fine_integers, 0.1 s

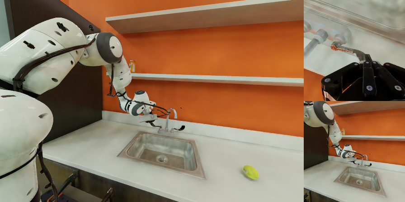R 741 -133 203, 54 -13 -83, -21 94 -28, 0. Camera -94 -348 539, 95 25 -15, 27 -96 5
74074,-13259,20262,-3754,25482,-2899,0

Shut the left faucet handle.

74317,-12973,19939,-3678,25511,-2868,14
